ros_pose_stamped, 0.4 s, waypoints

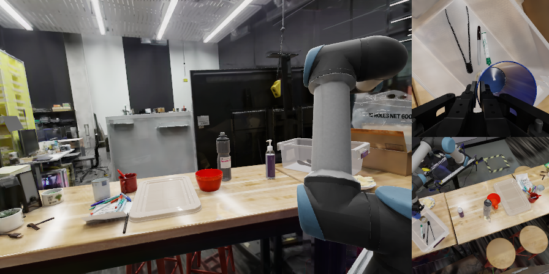R 369 -666 241, 4 -20 -98, -68 -72 12, 5. Camera -25 535 382, 76 -63 -13, -64 -76 -6
pose: {position: {x: 0.3692, y: -0.6663, z: 0.2410}, orientation: {x: 0.926, y: -0.364, z: 0.059, w: 0.087}}
gripper: {position: 0.0051}

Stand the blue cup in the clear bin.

pose: {position: {x: 0.3380, y: -0.7376, z: 0.1441}, orientation: {x: 0.919, y: -0.383, z: 0.057, w: 0.073}}
gripper: {position: 0.0005}
